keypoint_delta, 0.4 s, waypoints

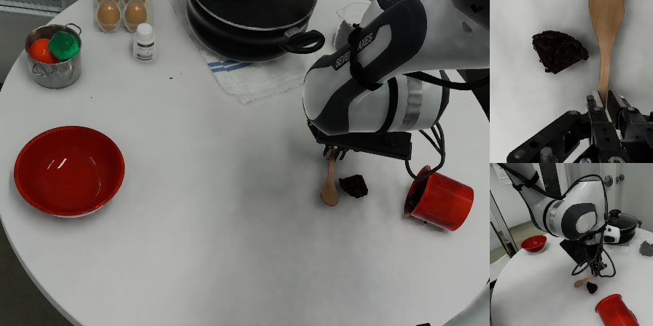R 280 837 623, 1 100 1, -99 1 17, 9. Camera 862, 12 81 57, 99 -15 0

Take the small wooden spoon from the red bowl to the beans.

R500510500489501510507500508
